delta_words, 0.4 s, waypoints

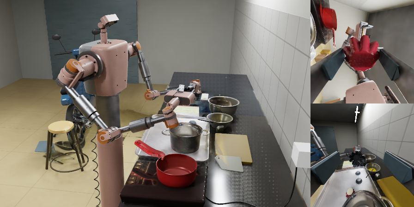R 172 521 1638, 39 -4 92, 92 0 -39, 78. L 198 579 1769, -33 -28 -90, 25 -95 20, 63. Camera 874, 0 34 94, 100 0 0

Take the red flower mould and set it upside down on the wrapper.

R up 2 near 3 tipaway 0 close 1 L right 0 tipaway 0 close 3
